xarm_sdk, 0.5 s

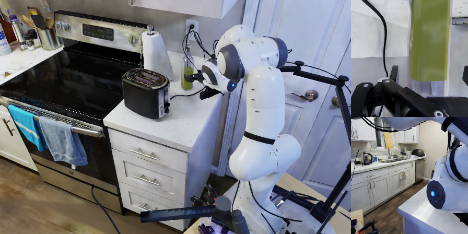R 659 -336 118, 93 -20 -30, 20 98 -3, 88. Camera -222 630 863, 56 -54 -63, -69 -73 1
arm.set_servo_cartesian([658.8, -336.0, 118.0, -175.1, 72.6, 173.1])
arm.set_gripper_position(850)

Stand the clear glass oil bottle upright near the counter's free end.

arm.set_servo_cartesian([702.9, -346.5, 106.5, -179.3, 71.4, 168.4])
arm.set_gripper_position(810)
